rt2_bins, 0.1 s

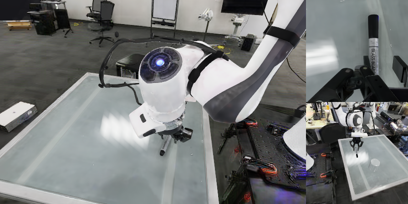R 450 77 34, -9 -40 -91, -98 18 2, 40. Camera 447 468 458, 14 -79 -59, -98 -21 5

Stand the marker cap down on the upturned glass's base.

0 128 127 127 128 128 128 140
